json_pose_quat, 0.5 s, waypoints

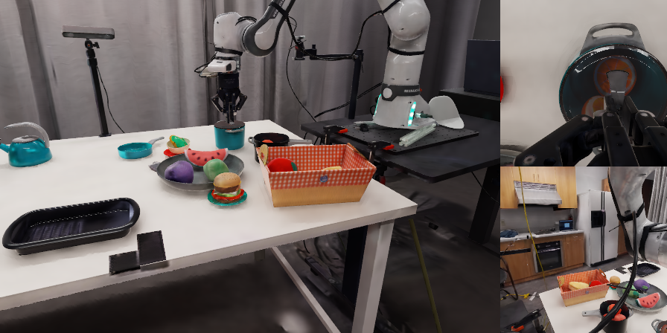R 515 -280 104, 0 1 -100, -100 9 0, 12. Camera 990 777 392, -43 -82 -38, -88 47 0
{"arm": {"position": [0.515, -0.280, 0.104], "rotation": [0.002, -0.673, 0.740, 0.004], "gripper": 0.012}}

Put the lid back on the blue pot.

{"arm": {"position": [0.516, -0.279, 0.182], "rotation": [0.002, -0.673, 0.740, 0.002], "gripper": 0.081}}
